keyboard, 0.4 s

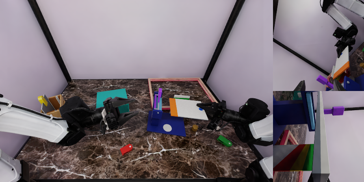R 294 419 377, -87 1 48, 2 -100 6, 5. L -13 313 281, 97 -23 12, 26 84 -48, 41. Camera 581, -1 65 76, 100 1 0

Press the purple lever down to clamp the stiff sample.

R> a11 f8 w15 x5 L> d19 r4 w12 k12 q11 l3
